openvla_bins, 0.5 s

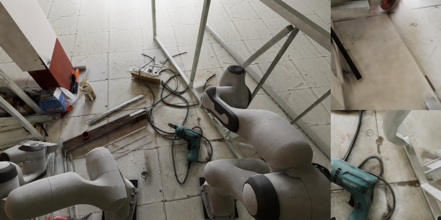R 265 2 967, -3 57 82, 100 -1 4, 78. L -732 202 1174, 9 -11 99, 99 12 -8, 26. Camera 1127, 1 -54 -84

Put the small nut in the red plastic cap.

128 128 128 128 128 128 255 128 128 128 128 128 128 85
